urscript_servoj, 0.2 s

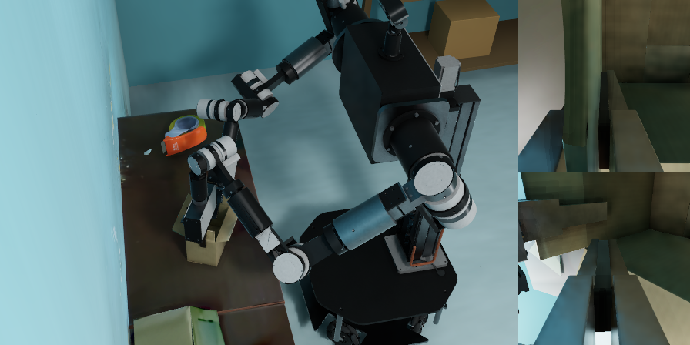R joints 159 -113 -123 -57 41 74 76, 605 199 139, 32 70 -63, -27 -57 -77, 0. L joints -147 -89 138 -85 -47 120 -34, 646 258 97, 0 0 -100, -42 -91 0, 2. Torso joints 497. Base. Camera 731 1471 1516, -14 -71 -69, -98 19 0
servoj([2.7715, -1.9764, -2.1485, -0.9995, 0.7082, 1.2870, 1.3305]) # right
rq_move(255) # right
servoj([-2.5639, -1.5553, 2.4074, -1.4879, -0.8140, 2.0990, -0.5928]) # left
rq_move(247) # left
set_torso([0.497])
set_base([0.000, 0.000, 0.0000])

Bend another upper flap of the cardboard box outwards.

servoj([2.8216, -1.9711, -2.1320, -0.9441, 0.7286, 1.3242, 1.3081]) # right
rq_move(255) # left
set_base([0.000, 0.000, -0.0006])
